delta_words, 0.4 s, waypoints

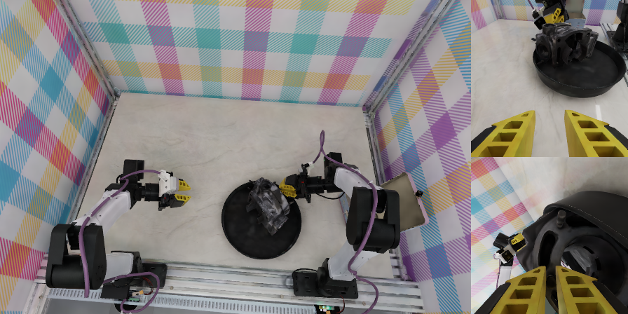R 173 896 374, -91 40 8, 31 82 -49, 8. L -145 869 341, 93 35 12, 13 -1 -99, 26. Camera 1000, 1 88 48, 100 -1 0

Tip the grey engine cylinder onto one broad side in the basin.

R left 2 down 3 near 10 tipnear 4 close 8 L right 0 open 1
